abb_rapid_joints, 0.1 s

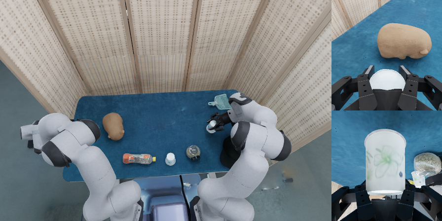R joints -33 25 10 -117 41 108 -10, 505 -298 136, -7 77 -64, -99 -11 -2, 46. L joints 24 30 31 -110 -65 100 97, 478 585 166, 48 -61 -63, -80 -60 -3, 46. Camera -111 25 1256, 55 -1 -84, 0 -100 1
T_ROB_R: MoveAbsJ [-32.8,25.0,10.2,-117.4,41.0,108.2,-9.6], vmax, fine, tool0;
T_ROB_R: g_MoveTo 45.7;
T_ROB_L: MoveAbsJ [24.2,29.6,30.9,-109.8,-64.5,99.8,97.3], vmax, fine, tool0;
T_ROB_L: g_MoveTo 45.9;

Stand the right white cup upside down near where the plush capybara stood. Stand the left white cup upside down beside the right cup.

T_ROB_R: MoveAbsJ [-32.8,23.9,9.9,-119.1,40.7,108.6,-8.9], vmax, fine, tool0;
T_ROB_R: g_MoveTo 45.6;
T_ROB_L: MoveAbsJ [23.4,28.0,31.6,-110.3,-61.8,99.2,95.3], vmax, fine, tool0;
T_ROB_L: g_MoveTo 46.0;
